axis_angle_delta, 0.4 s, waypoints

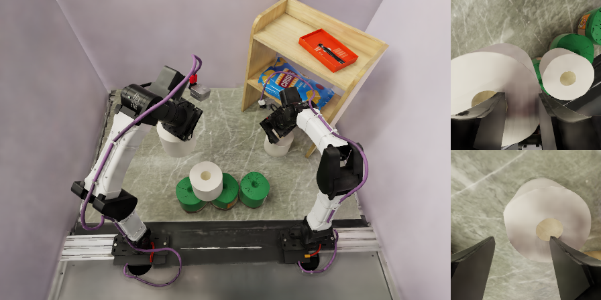R 398 -220 133, 35 24 -90, 66 -75 5, 66. L 268 121 352, 41 -33 -85, -63 -78 0, 35. Camera -164 27 976, 51 -4 -86, -3 -100 2

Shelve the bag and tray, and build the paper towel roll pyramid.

right position: 0.8 -0.3 -5.1; rotation: -0.18 0.98 -0.12 6.7; gripper: 6.7
left position: 0.0 0.0 0.0; gripper: 2.1
